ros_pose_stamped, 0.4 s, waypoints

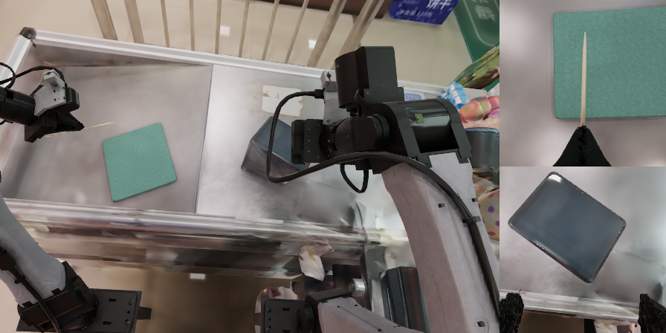R 279 -172 248, 43 4 -90, 9 -100 0, 77. L 361 310 84, 20 -63 -75, -94 -33 2, 1. Camera -3 1 708, 44 -11 -89, 4 -99 14
right_pose: {position: {x: 0.2787, y: -0.1718, z: 0.2479}, orientation: {x: -0.975, y: -0.045, z: -0.220, w: 0.010}}
right_gripper: {position: 0.0774}
left_pose: {position: {x: 0.3610, y: 0.3097, z: 0.0840}, orientation: {x: 0.764, y: -0.540, z: 0.283, w: 0.212}}
left_gripper: {position: 0.0014}

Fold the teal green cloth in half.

right_pose: {position: {x: 0.2884, y: -0.1190, z: 0.2291}, orientation: {x: -0.968, y: -0.039, z: -0.248, w: 0.013}}
right_gripper: {position: 0.0718}
left_pose: {position: {x: 0.3768, y: 0.3627, z: 0.0858}, orientation: {x: 0.823, y: -0.465, z: 0.276, w: 0.175}}
left_gripper: {position: 0.0000}
